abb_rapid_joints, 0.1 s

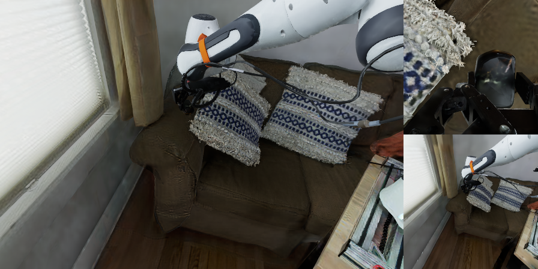R joints 50 54 -42 -86 39 138 11, 735 205 511, 24 -4 -97, 25 97 2, 51. Camera 166 685 932, 56 -57 -60, -68 -73 6
MoveAbsJ [50.4,54.3,-42.4,-86.3,38.9,138.3,11.5], vmax, fine, tool0;
g_MoveTo 50.6;

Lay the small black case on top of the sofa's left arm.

MoveAbsJ [50.6,56.1,-42.8,-82.9,37.2,136.1,14.8], vmax, fine, tool0;
g_MoveTo 10.2;
